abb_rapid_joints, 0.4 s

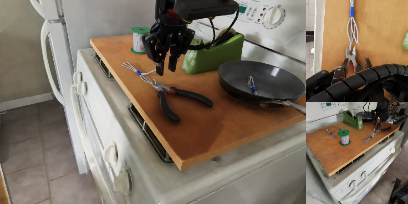R joints 15 -7 -20 -128 1 124 -93, 509 -34 122, 3 7 -100, 100 -5 2, 36. Camera 175 -368 336, 55 62 -56, 77 -64 5
MoveAbsJ [15.0,-6.8,-20.1,-128.4,1.2,123.8,-93.3], vmax, fine, tool0;
g_MoveTo 35.8;

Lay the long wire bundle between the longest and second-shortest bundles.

MoveAbsJ [17.7,-6.3,-16.7,-127.8,4.0,122.8,-87.3], vmax, fine, tool0;
g_MoveTo 35.4;
